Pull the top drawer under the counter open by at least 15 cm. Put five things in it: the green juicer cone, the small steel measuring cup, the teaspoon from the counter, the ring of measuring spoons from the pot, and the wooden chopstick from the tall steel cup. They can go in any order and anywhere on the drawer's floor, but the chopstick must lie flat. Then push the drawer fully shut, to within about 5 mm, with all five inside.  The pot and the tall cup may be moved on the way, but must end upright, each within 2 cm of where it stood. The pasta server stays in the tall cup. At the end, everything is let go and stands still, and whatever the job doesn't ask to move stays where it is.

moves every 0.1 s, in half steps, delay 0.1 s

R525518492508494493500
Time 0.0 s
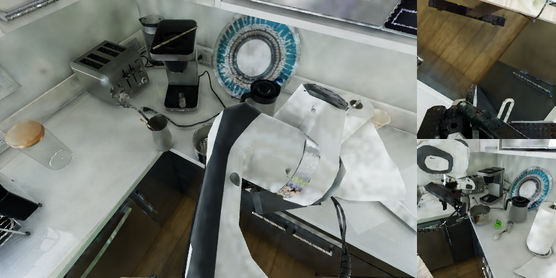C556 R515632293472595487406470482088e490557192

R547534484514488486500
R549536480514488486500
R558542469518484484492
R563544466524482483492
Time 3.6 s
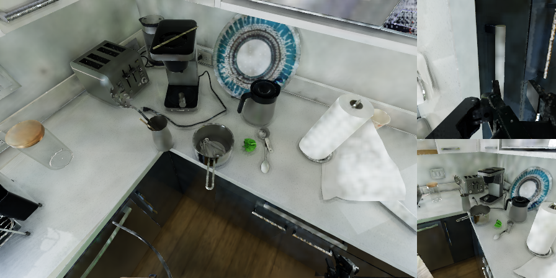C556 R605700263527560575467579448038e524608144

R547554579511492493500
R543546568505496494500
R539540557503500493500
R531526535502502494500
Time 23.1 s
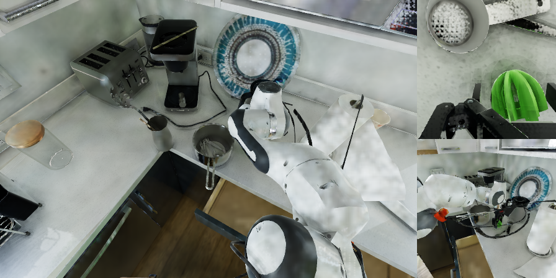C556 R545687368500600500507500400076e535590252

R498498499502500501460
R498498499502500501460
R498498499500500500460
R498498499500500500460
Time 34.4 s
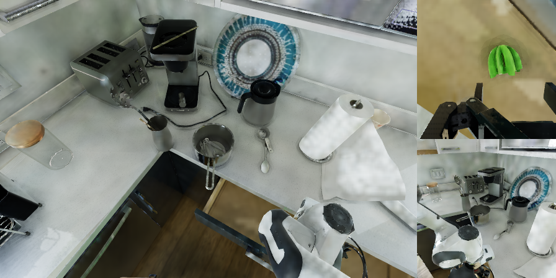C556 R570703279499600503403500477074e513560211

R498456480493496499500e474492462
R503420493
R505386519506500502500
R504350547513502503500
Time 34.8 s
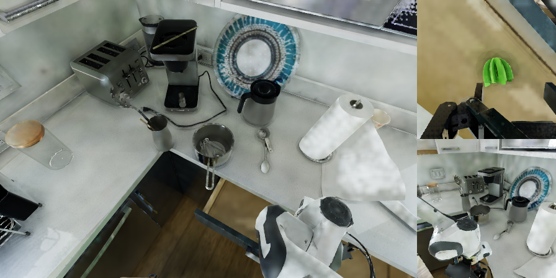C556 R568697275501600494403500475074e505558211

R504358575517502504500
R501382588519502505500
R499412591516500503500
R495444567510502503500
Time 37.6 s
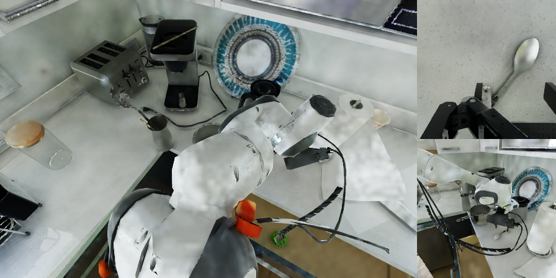C556 R564672351495599516404500473074e486572259

R505468593509496502500
R503468592507498503500
R500464595507498503500
R501464591509498502500
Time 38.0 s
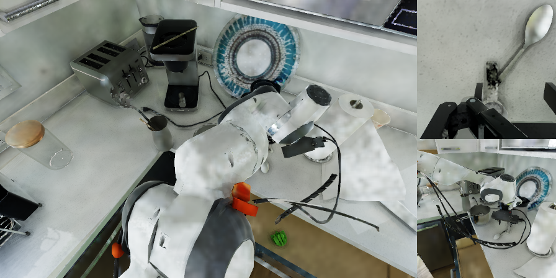C556 R563672362494598518404500472074e487577265

R503466569507500501500
R502468561
R500466554
R499464553506500502500e522514510
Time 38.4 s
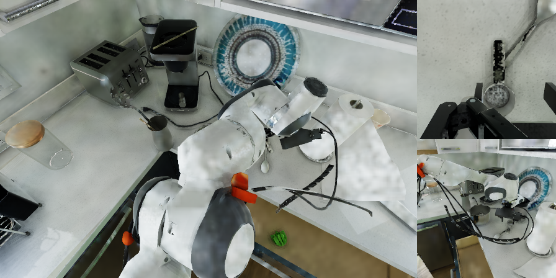C556 R564671370494598519404500471074e489582269

R498464550506500502500e522512508
R498464544506500502500
R499464540
R499464540
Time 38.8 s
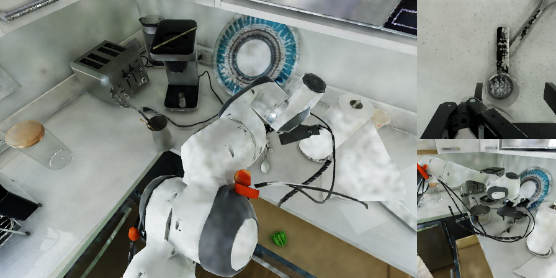C556 R564671374494598520404500471074e490584271

R497464539506500502500
R497466536
R497468529
R498468524
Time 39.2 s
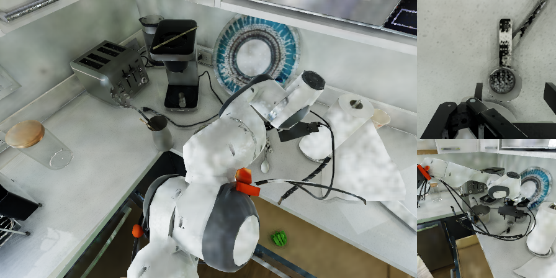C556 R564671377494598521404500471074e491586272

R497466523
R495466522
R494466521
R495470516
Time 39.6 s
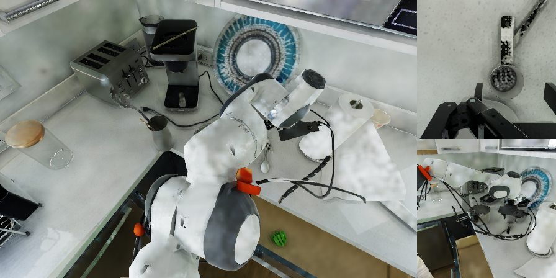C556 R564670378494597521404500471074e492586273

R497480510
R497490503
R498496499
hold
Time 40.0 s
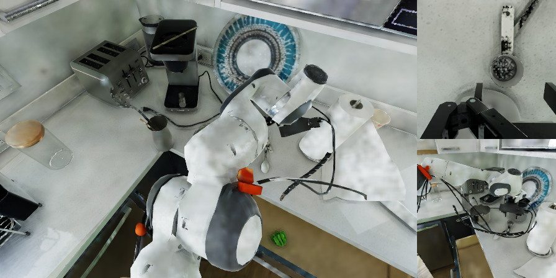C556 R564666380493597523404500471074e492586273

R497500497
R497500497
R497500497
hold
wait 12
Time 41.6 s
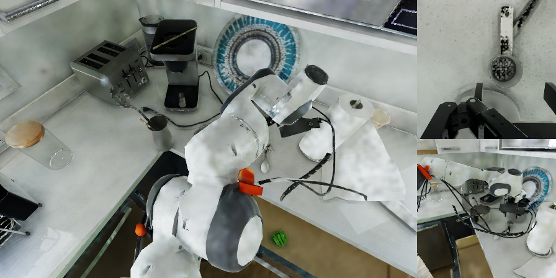C556 R563666380493597523404499471074e493586272

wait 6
R501520506
R498542509500498497500
R497562516
R499572520
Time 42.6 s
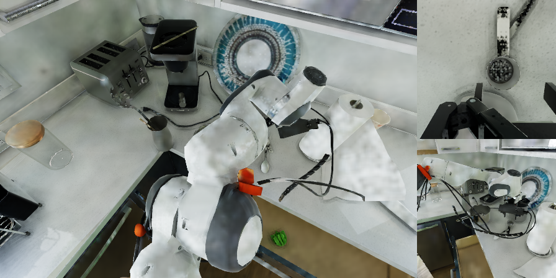C556 R562669380492597522404498471074e492586273

R505572522
R511564522
R514552521
R515542520
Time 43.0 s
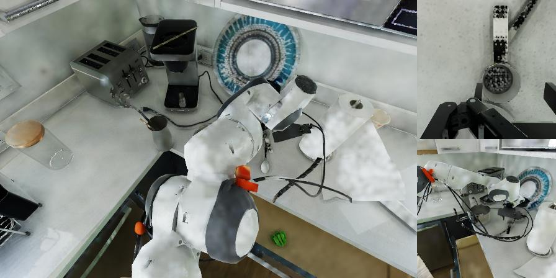C556 R560677381492597522404498471074e492588274

R516536518
R516530518
R516530518
R516530518
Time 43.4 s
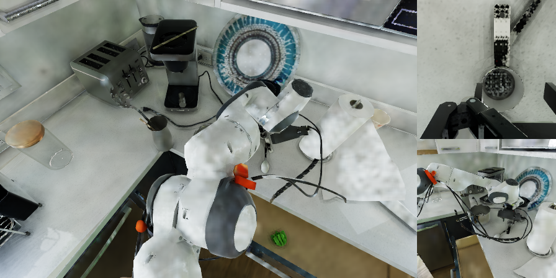C556 R559681382492597522404498471074e491590276

R518532519
R519530518
R520524516
R520520516
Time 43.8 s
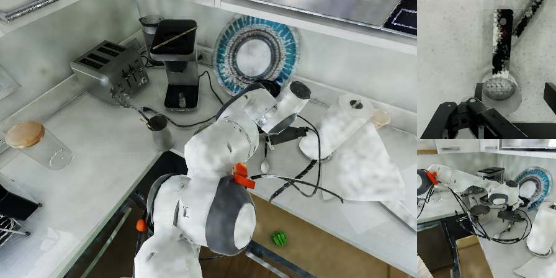C556 R559683382492597522404499471074e491591276

R519518515
R517518517
R514516514
R511512512
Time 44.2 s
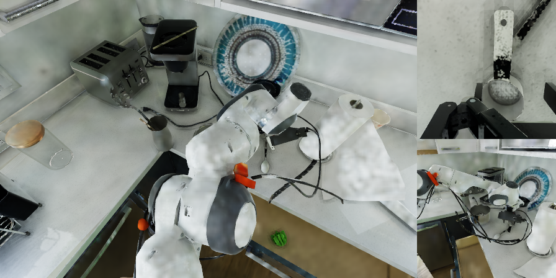C556 R560684383492597523404499471074e492592277

R507504511
R504498508
R502494504
R500492500
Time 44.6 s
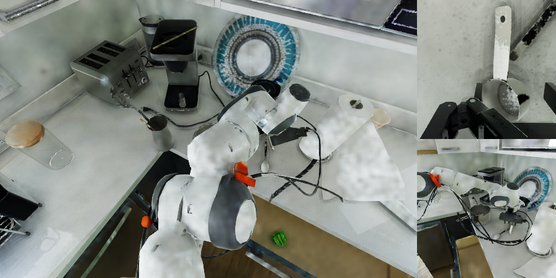C556 R562686384494597523405501470074e493594278

R498494496
R498496496
R497498495
R497498495
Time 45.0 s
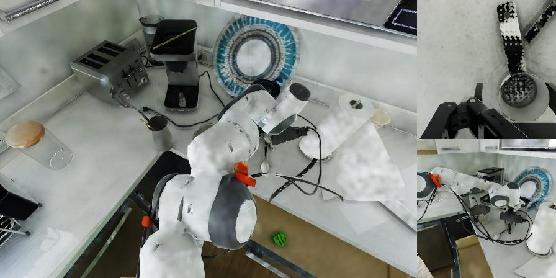C556 R562686385494597523405501470074e493594278

R497498495
R497498495
R497498495
R497498495
R497498495
R497498495
R497498495
R497498495
R497498495
R497498495
R495498496
R497498497
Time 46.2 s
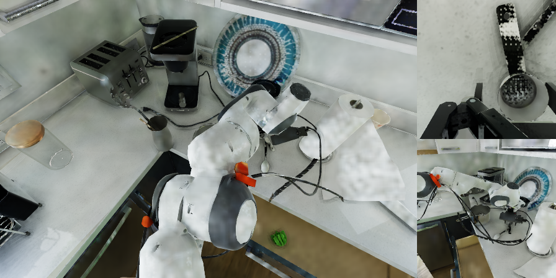C556 R562685384493597523405501470074e493594278

hold
hold
hold
hold
R500502500500500500460
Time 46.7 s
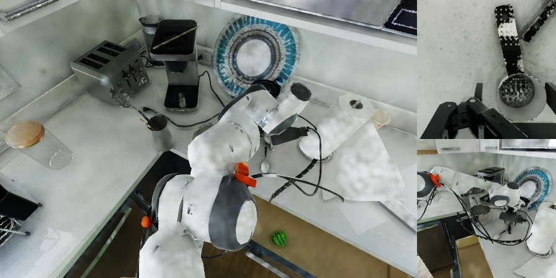C556 R562685384493597523404500470074e493594278

R500500500500500500460
R500500500500500500460
R500500500500500500460
R500500500500500500460
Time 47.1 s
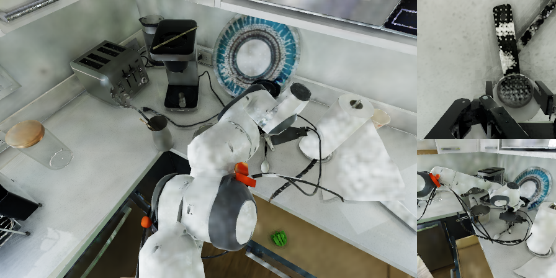C556 R562685384493597523405500470053e493594278

R500502500500500500460
R502500501500500500460
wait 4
R502474501
R502446501
R505408484
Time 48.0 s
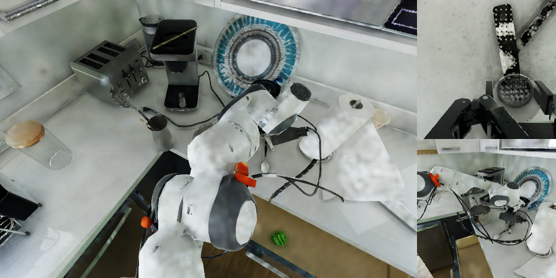C556 R561685384493597523404500470053e493593277

R510378465
R516400436497500497490
R518436414
R516476397494500498490
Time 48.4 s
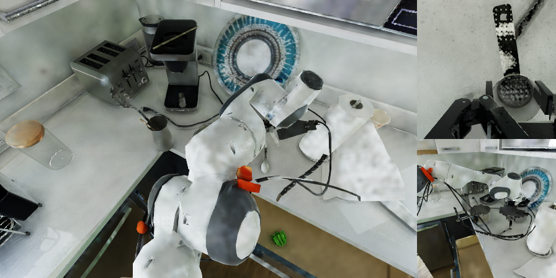C556 R564670380493597524404500471053e492587273

R508500417494498501490
R510510418496496499490
R514510416498496496490
R521508407498496493490
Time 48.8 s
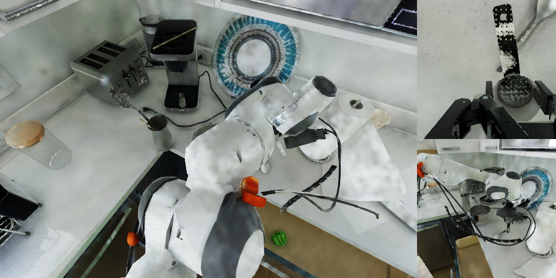C556 R566669367491597521404497472053e491580267

R518500427501496493490
R517498424501496493490
R518496420501496493490
R523498411501496493490e506450435
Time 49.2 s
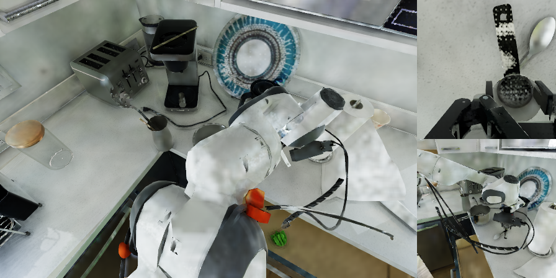C556 R568671356492598518404497472052e490575262

R518496430502494494490e507458444
R519494428504494495490
R523492424505496494490
R529492413503496493490
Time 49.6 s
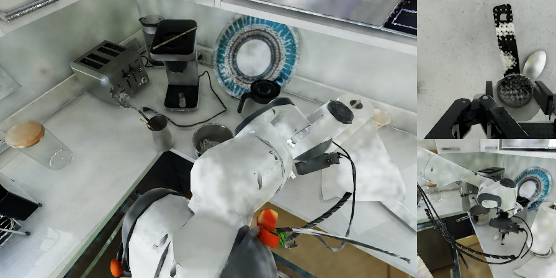C556 R570672344492598517404497472052e491570256

R524492429503496493490
R521490429502496494490
R523492426503496493490
R528492417503496493490
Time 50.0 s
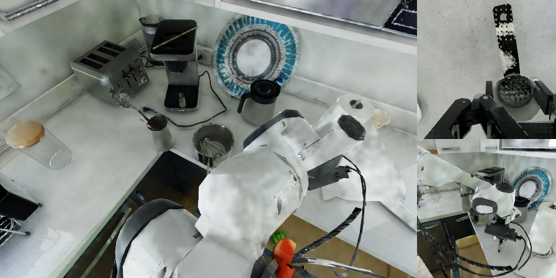C556 R573673332492598515404496472052e492566249

R524490435503496493490
R524490432505496494490
R526488429505496494490
R531490420503496493490
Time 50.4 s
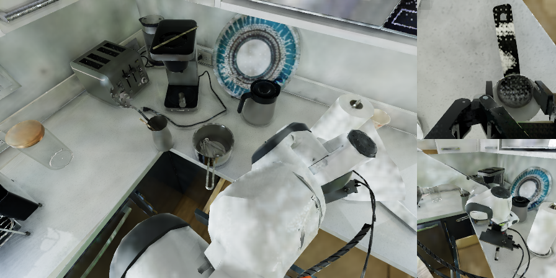C556 R575675320492599514404496472052e494563243

R527488437505496494490
R527488437506496492490
R529488431506496492490
R534490422506496492490
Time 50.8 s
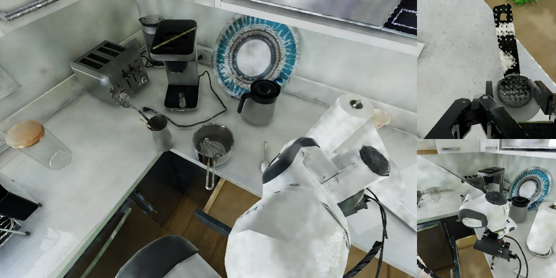C556 R577676308493599512404496471052e496560235

R529488441508498493490
R528486440508500493490
R531486435508500493490
R536488424505502494490
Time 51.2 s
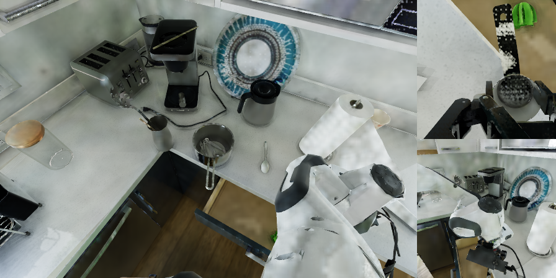C556 R580677297493599510405497469052e499558225

R534486442508502493490
R536490439508504493490
R539496436508504493490
R543504424506504492490
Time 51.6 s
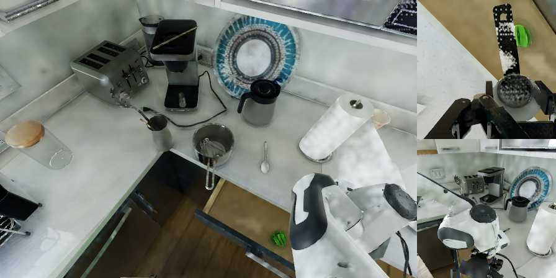C556 R581678286493599510405496469052e502557215

R539500444506504492490
R538518453506502492490
R535536459506500492490
R538550459505500491490
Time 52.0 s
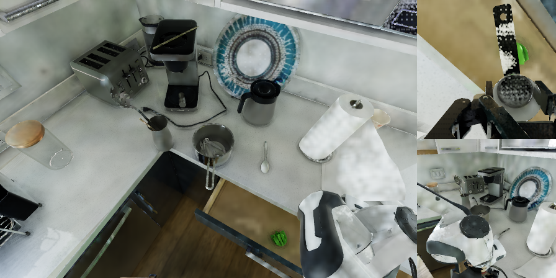C556 R583682276492599510405496470052e503557211

R538568469502500491490e476510632
R542578480499500489490
R551578484493500484490
R558588479485498480490
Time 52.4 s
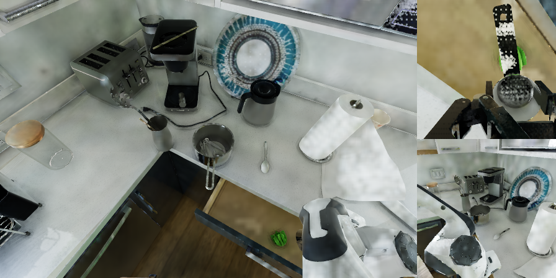C556 R581691274489598518405494471052e502558219

R555596480484498482490
R553588481487498484490
R554588484490498487490
R557582489494498488490
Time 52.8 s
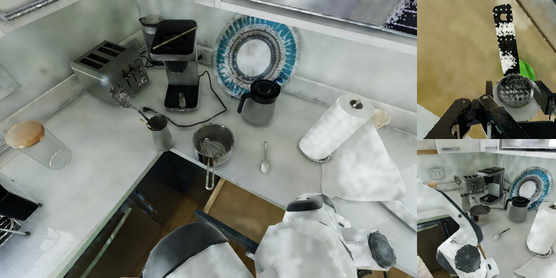C556 R580705272491599513405496471052e501563240

R558576495497500488490
R557552497497500488490
R554546497496498489490
R552540499499498489490
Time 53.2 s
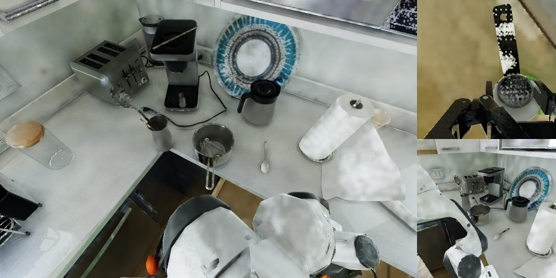C556 R581716271492599512404496471052e504569251

R551538500499498489490
R548536498499498489490
R548528498499498489490
R548524498499500489490
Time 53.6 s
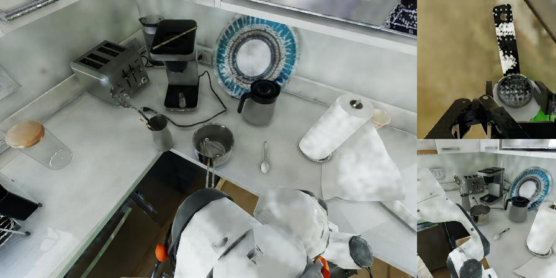C556 R581722271492599512405496471052e506573255

R547520496499500489490
R547520496499500489490
R545520495499498492490
R545522495499498492490
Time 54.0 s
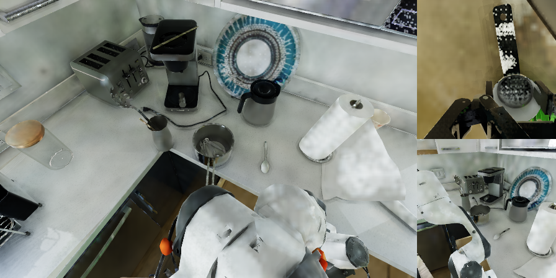C556 R582725271492599512404496471052e507575257

R545516495499498492490
R544512497500498490490
R542506498500500490490
R541504500500500490490
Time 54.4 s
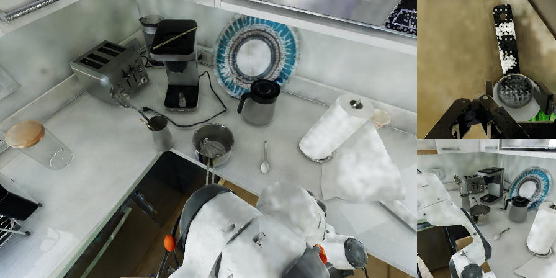C556 R582727271492599512405496470052e509576258

R542502498499500489490
R542502498499498489490
R535502498499498492490
R524504499
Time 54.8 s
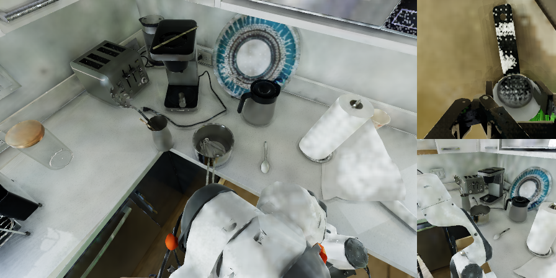C556 R585727271495599512405499470052e509577259

R514502498
R506502499
hold
R496498502
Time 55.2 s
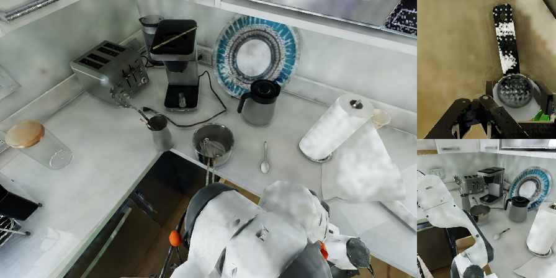C556 R588727270497599511405500470052e510578259

R496498502
R497496500
R497496500
R497496500
R497496500
R497496500
R497496500
R497496500
R497496500
R497496500
R497496500
R497496500
R497496500
R497498500
R497498497
R497498497
R497500497
R497500497
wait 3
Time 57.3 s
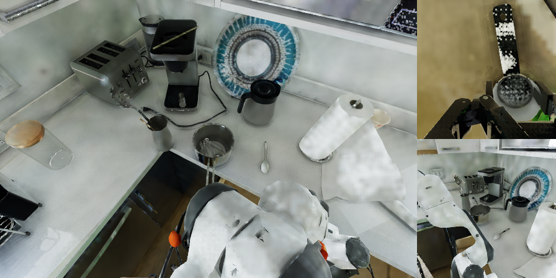C556 R587727271497599512405500470052e510578259

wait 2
R500500500500500500516
R500500500500500500516
R500500500500500500516
R500500500500500500510
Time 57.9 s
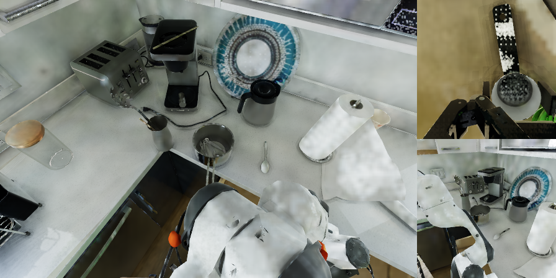C556 R587727271497599512405500470063e510578259

hold
hold
hold
hold
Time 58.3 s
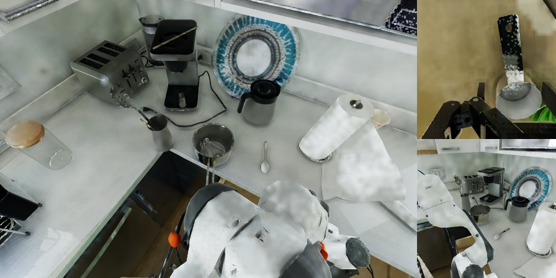C556 R587727271497599512405500470069e510578259

hold
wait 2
R500474497
R498446493
R495408493
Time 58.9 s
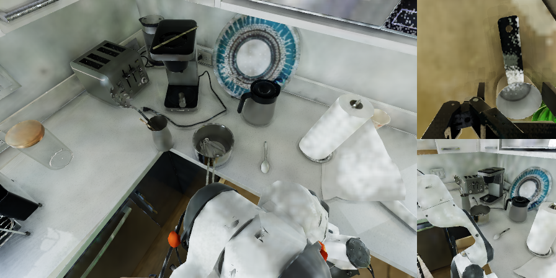C556 R588726270497599511405501470069e509577258

R490382500
R483362505503502505500
R478352508507502508500
R473346517507504508500
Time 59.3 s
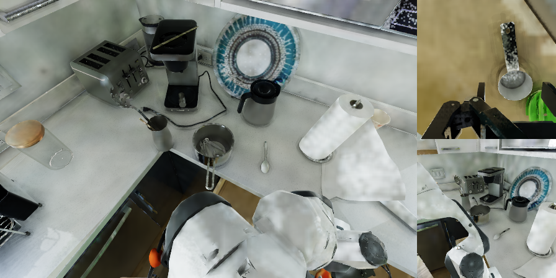C556 R590710268500600508405502469069e503568249

R470356525509506508500
R467390528511506509500e521448279
R457410566512512510495
R455414595511518509495
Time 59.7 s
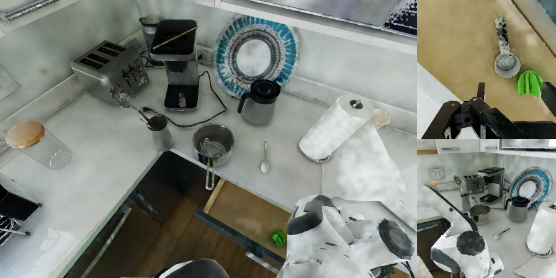C556 R588692270500600506405501470068e500558226

R463424606505520504491
R473436607499520502495
R483450594493518499500
R496466566490514500500
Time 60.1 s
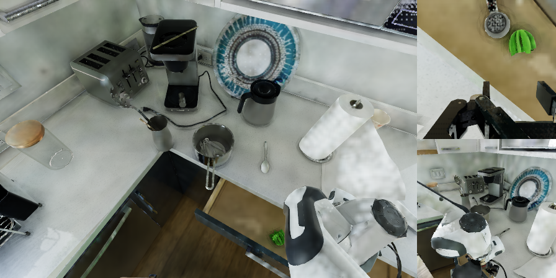C556 R580683286497599513402500478059e502557213

R497472564488514498495
R498474570487518500495
R495474583486520499495
R501478570487516497500
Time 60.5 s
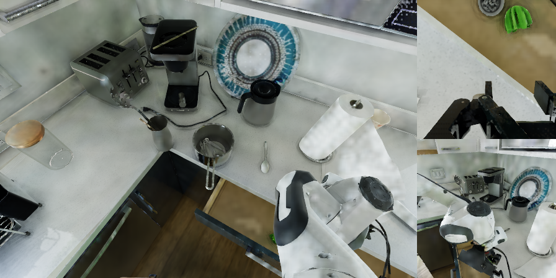C556 R576679296497599513401499484054e501557217

R500480574485514496495
R497480577485516496495
R494478587486518499500
R498482573487516497500
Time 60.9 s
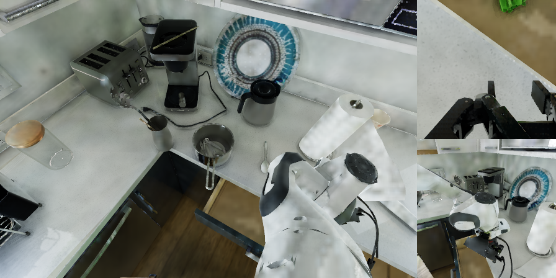C556 R573676307497599511400498491048e498558225

R495482576487516497495
R495484580487516497495
R489480591486518499500
R493484576487514497500
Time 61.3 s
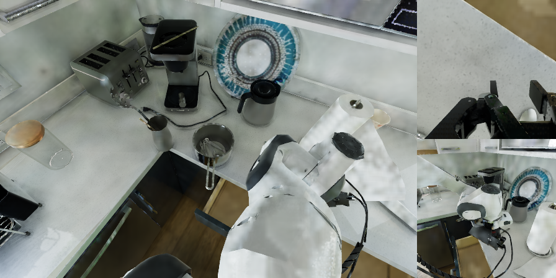C556 R570673317498600510400498498043e495559233

R492486581487514497495
R488488585487516497495
R485486596486516499500
R490490579487514497500
